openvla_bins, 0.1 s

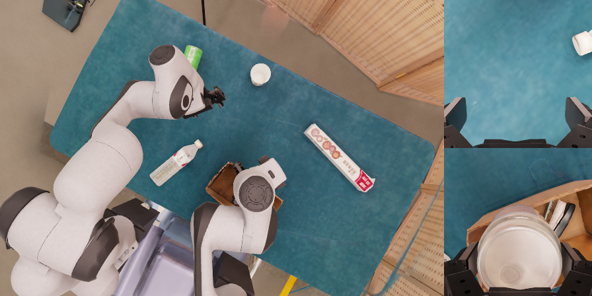R 77 102 934, 3 3 100, 54 84 -4, 66. L -46 -129 1047, 31 30 90, -92 33 20, 85. Camera 1196, 0 -4 -100

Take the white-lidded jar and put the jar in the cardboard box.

127 129 128 128 128 125 79 126 126 129 131 127 130 255
